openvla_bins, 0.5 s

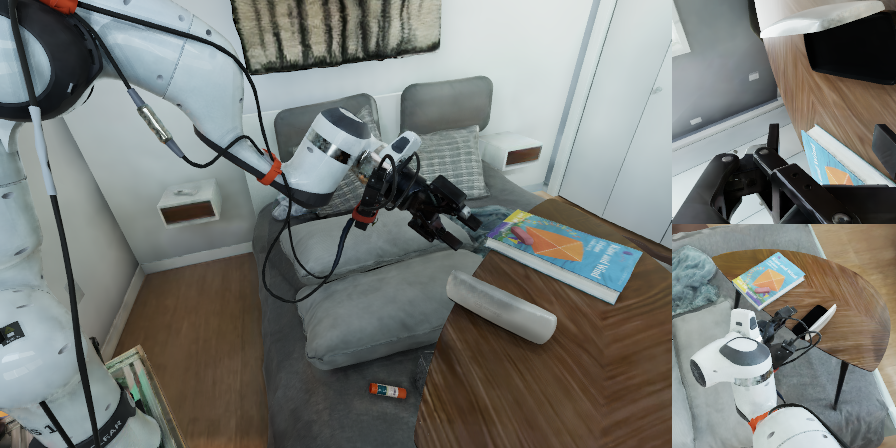R 228 21 561, 72 63 -30, -9 50 86, 71. Camera 404, -6 -86 -51

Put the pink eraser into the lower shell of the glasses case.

164 116 146 182 131 151 205
